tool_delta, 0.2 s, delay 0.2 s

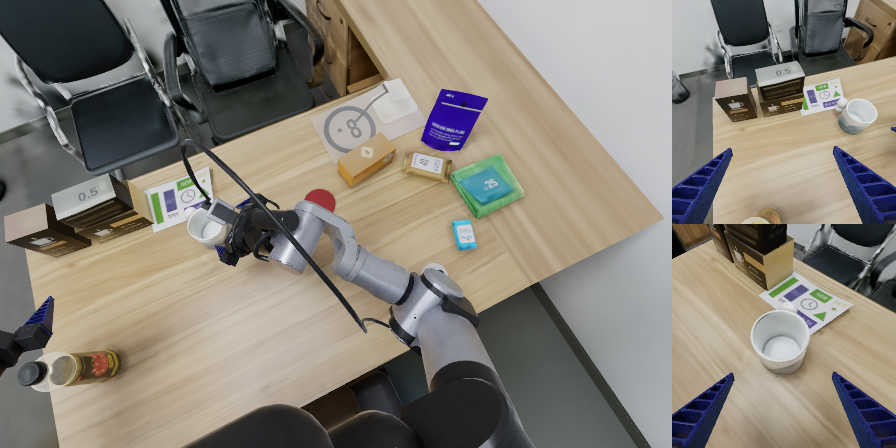R -260 755 261, -73 61 30, 37 -1 93, 103. L -527 563 55, -17 56 81, 98 1 19, 103. Camera 892, -1 94 33, 100 1 0

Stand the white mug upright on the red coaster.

R492487557484500513500
